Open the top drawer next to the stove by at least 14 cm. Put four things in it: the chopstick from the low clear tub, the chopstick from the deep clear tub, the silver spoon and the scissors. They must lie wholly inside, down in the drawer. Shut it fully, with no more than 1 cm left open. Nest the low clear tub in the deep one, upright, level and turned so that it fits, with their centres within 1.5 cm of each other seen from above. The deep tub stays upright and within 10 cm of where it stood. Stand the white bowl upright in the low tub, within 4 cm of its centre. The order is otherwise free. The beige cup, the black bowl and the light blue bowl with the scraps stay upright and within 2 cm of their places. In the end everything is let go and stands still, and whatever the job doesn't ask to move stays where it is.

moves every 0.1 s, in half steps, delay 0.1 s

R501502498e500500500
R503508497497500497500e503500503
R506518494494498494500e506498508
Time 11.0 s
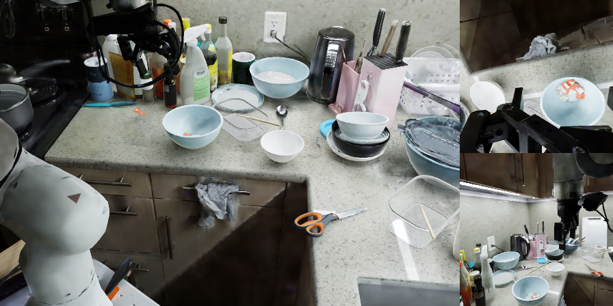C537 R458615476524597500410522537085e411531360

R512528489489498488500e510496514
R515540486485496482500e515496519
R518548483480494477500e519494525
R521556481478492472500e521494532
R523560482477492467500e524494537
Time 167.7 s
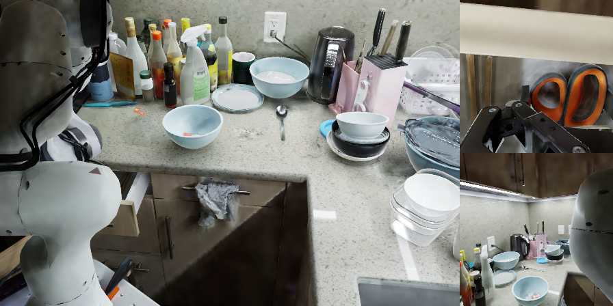C537 R386725483500600501400500501072e417563435

hold
hold
hold
hold
hold
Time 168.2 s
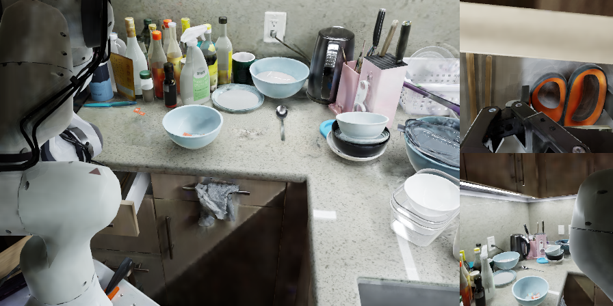C537 R386725483500600501400500501072e418563435

hold
hold
hold
hold
hold
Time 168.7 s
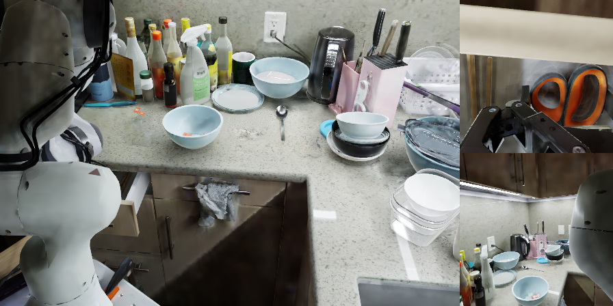C537 R386725483500600500400500501072e419563435

hold
R500500500500500500514
R500500500500500500513
R500500500500500500513
R500500500500500500507
R500500500
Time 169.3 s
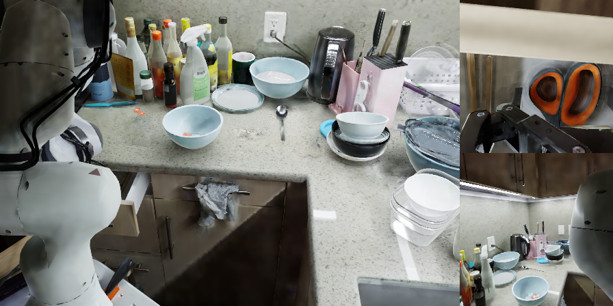C537 R386725483500600500400500501085e419563435

R500498500
R503450499
R503402497500502500500
R508356494500504500500
R516324488
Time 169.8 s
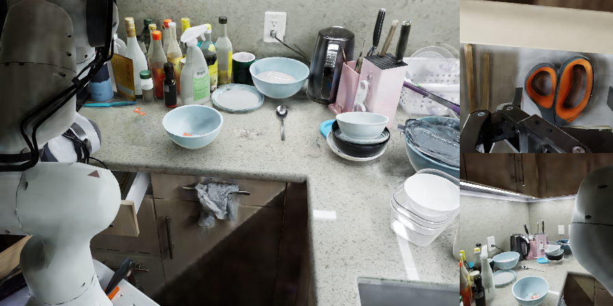C537 R384720484499600500400499502085e421561433

R522358478
R530360472499500497500
R533360469
R555360484500500500460
R581358503503500497460
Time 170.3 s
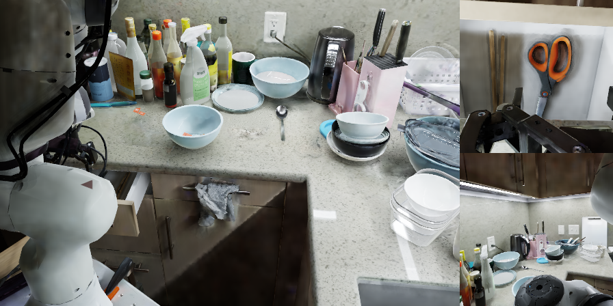C537 R386695486498600500400498505083e427545417

R599388513506500496460
R601418518508498496460
R595444518507498498463
R567466509504498501472
R563472512504498501482
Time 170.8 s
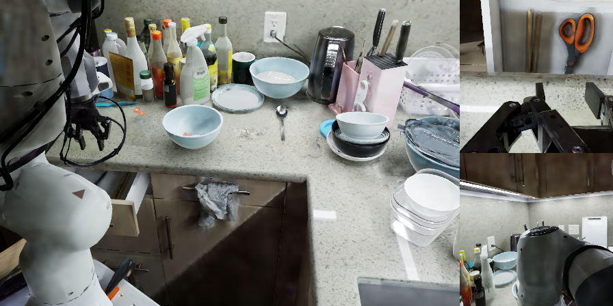C537 R402677492501600504400501506040e427537403

R565470519506498502491
R575464528506498502500
R565466527506498502500
R568466530506498502500
R571466533506498502500
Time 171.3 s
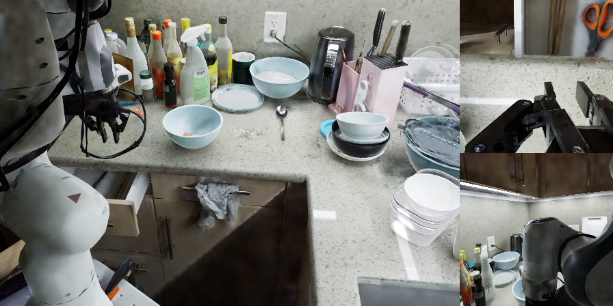C537 R414674497501600507400500506027e429536401

R579464536506498502500
R566468530506498502500
R568470530506498502500
R570472531506496502500
R577470535506496502500
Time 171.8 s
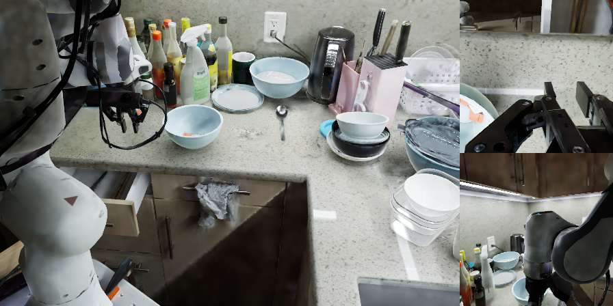C537 R428669503502599511400501507027e432536400

R564476529505498504500
R566480531505498504500
R569484533505498504500
R576486539507496504500
R563490533504496506500e536512512
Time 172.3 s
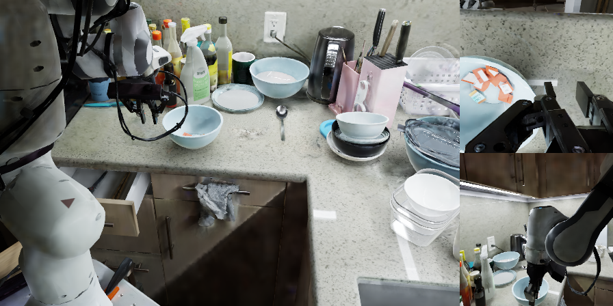C537 R441665508503599514400502507027e435536400

R566494536504496506500e539514515
R570494537504496506500
R579494542507496504500
R562496537505496504500
R566498536505496504500
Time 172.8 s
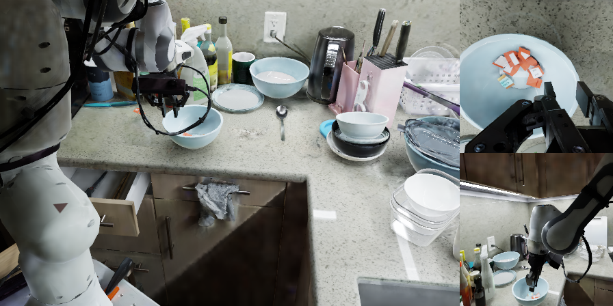C537 R456663513503598517400501507027e440538402

R573500536505496504500
R585500538506494502500
R572502531506496502500
R576504533506496502500
R578506533506494502500
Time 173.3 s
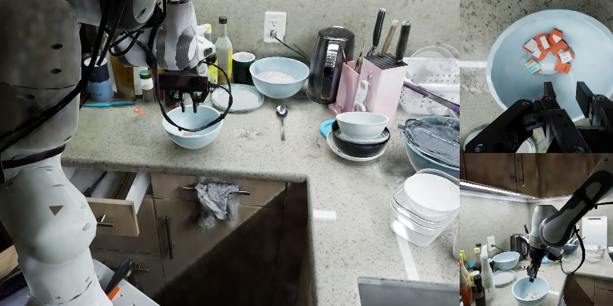C537 R469662518502598520400501508027e446540404

R587506536506494502500
R574506532506494502500
R578510531506496502500
R580512532506496502500
R590512535506496502500
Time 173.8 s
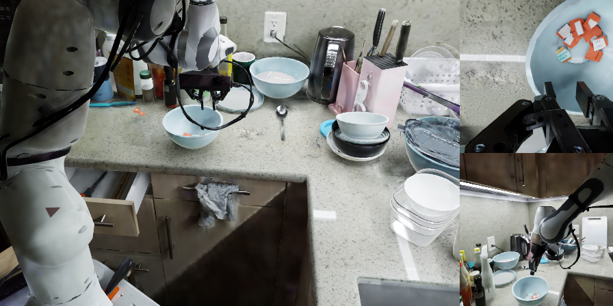C537 R483662522502597523400500508027e453544406

R574512530504494501500
R579514529504494501500
R581516530506494502500
R591516531506494500500
R577516527506494500500
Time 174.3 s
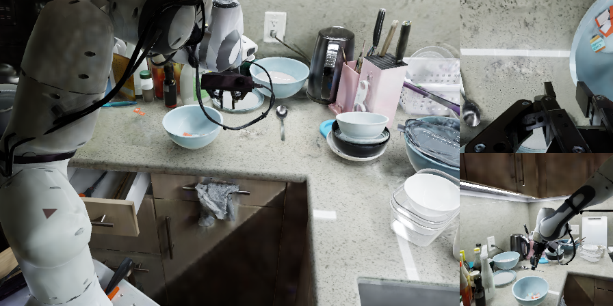C537 R498663526502597526400500508027e460549409

R579518528506496502500
R581520528504496501500
R591520531506494500500
R577518529504494499500e548550515
R579520528506494500500
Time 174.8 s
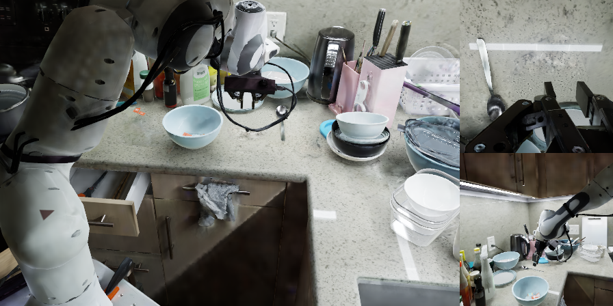C537 R513665529502596528400500508027e467556411

R583522531506494500500
R586520534506494500500
R574518532506494502500
R566518531506494502500
R556516528506494500500
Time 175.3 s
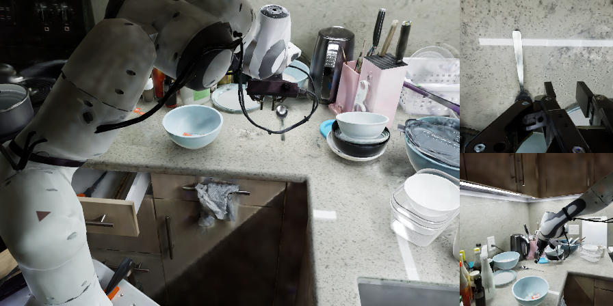C537 R528667531503595530400500509027e474564412

R550514529504494499500
R543512524504494499500
R535512522504492499500
R529510520504492499500
R526510517503492499500
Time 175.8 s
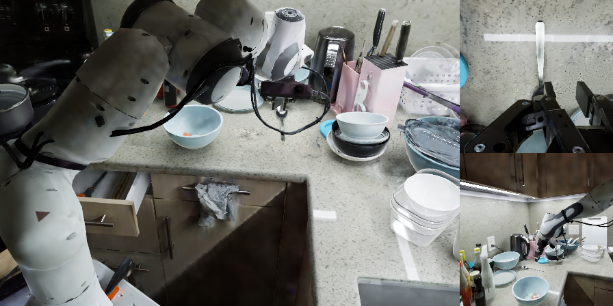C537 R536668534502595532400499509027e478570414

R522510516503494499500
R520510517503494499500
R520510515503494499500
R515510513503494499500
R510508514503492499500
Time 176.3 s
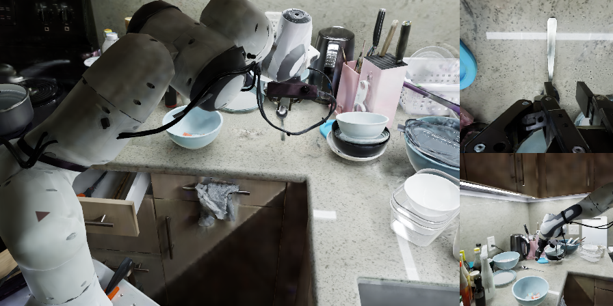C537 R540669535502594533400499509027e480573415

R505508512503492499500
R501506511500492500500
R499506510500494500500
R499506510503494499500
R497506510
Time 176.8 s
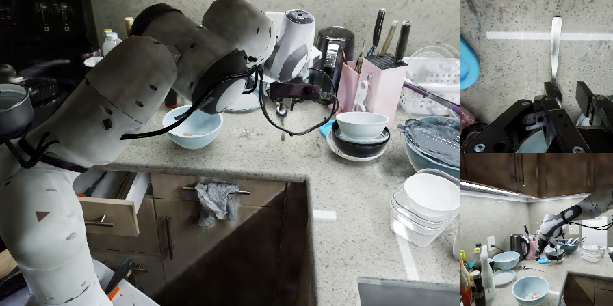C537 R541669535502594533400499508027e480574415

R497504510
R498502508
R499498508
R500498506
R501498503
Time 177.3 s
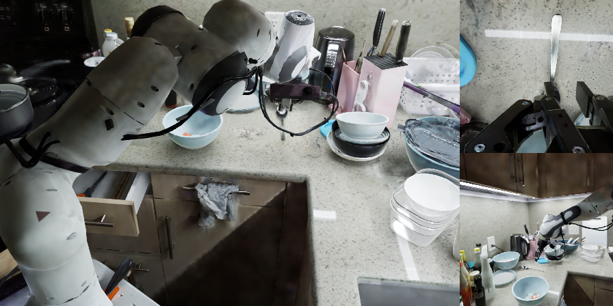C537 R541670536502594534400500506027e480575416

hold
hold
hold
hold
hold
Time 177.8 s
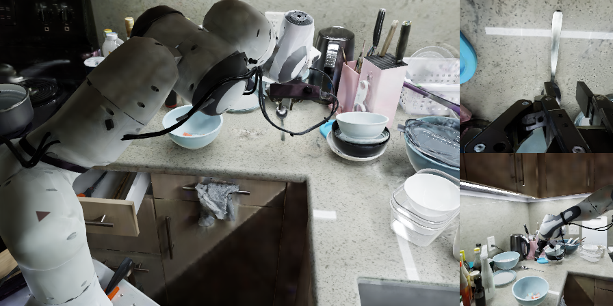C537 R541670537502594535400500506027e480576416

R501528504
R502552513
R502576521
R503584530
R505564529
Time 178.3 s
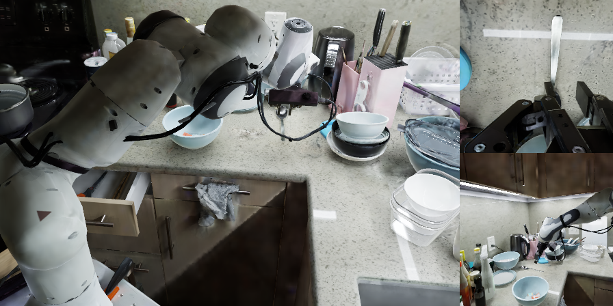C537 R540676537501594534400499506027e481579418

R511552531
R514540530
R514532528
R513530525
R512524521
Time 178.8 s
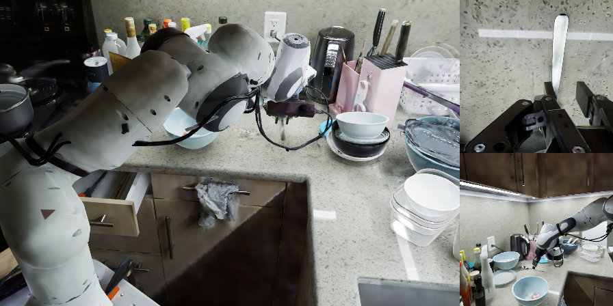C537 R540686542500594535400498506027e482587422

R512522514
R512520508
R511520504
R510514501
R510510501
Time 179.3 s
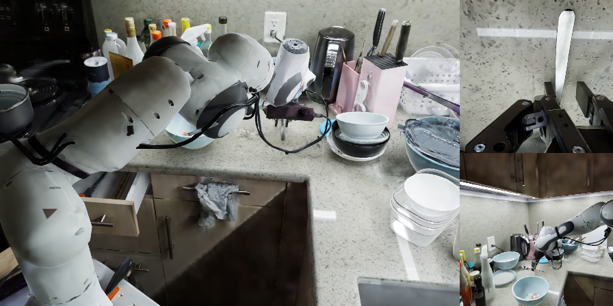C537 R540690544500593536400498506027e481592424

R510508501
R510506501
R508508501
R508508501
R508508501
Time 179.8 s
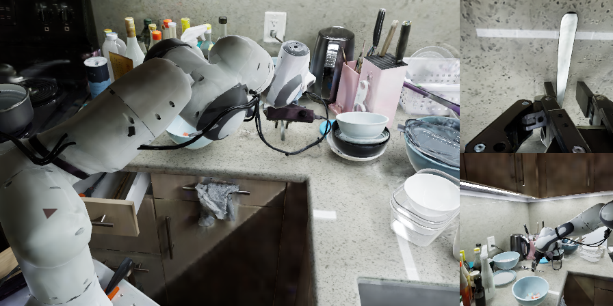C537 R540692544500593536400498506027e482593424

R508508501
R508508501
R508508501
R508508501
R507508498
R505508497
R503508497
R503508497
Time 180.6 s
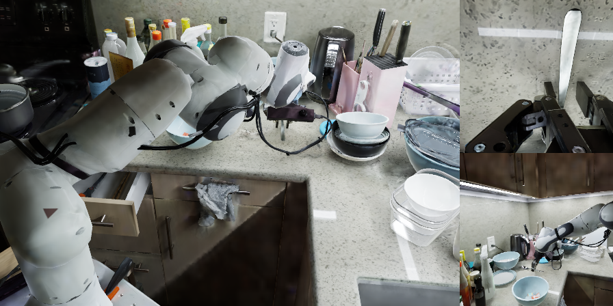C537 R541692544501594535400499506027e481594424

R503508497
R501508496
R501508496
R499508496
R499508496
R499508496496502501473
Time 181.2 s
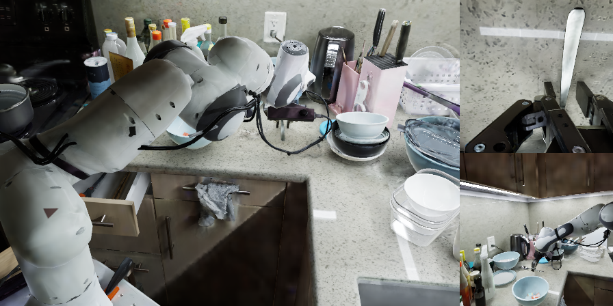C537 R541692544502594535400500505027e481594425

R499508496496502501473
R500508494497502503476
R500508494497502503485
R501508492497502503491
R500508494497502501491
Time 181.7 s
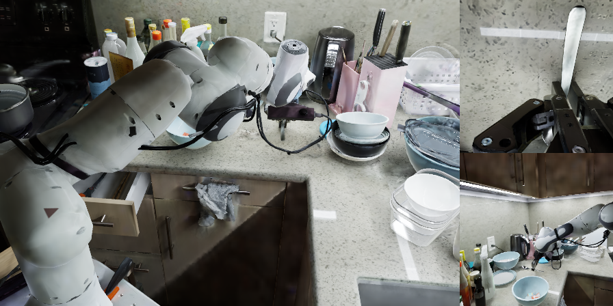C537 R541692545502594535400500505010e481594425

R498508493497502501491
R498508493
R498508493
R498508493
R498508493
R498508493
R498508493
R498508493
R498508493
R498508493
R498508493
R498508493
R498508493
R496462480
R494416467
R489372448
R480332433
